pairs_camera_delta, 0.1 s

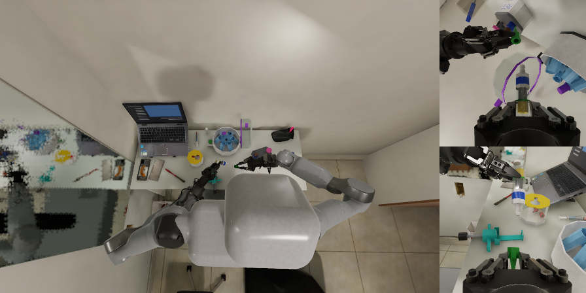R 111 127 1198, -81 21 55, -3 -94 33, 19. L -7 94 1118, 60 -70 37, -63 -14 76, 24. Camera 1296, -2 -36 -93

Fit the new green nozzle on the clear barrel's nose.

R: position x=-14 y=-1 z=-6 rotation rx=-0.6 ry=-0.9 rz=+1.5 grip=-19 | L: position x=+1 y=+1 z=+0 rotation rx=-0.1 ry=+0.1 rz=+0.2 grip=-24
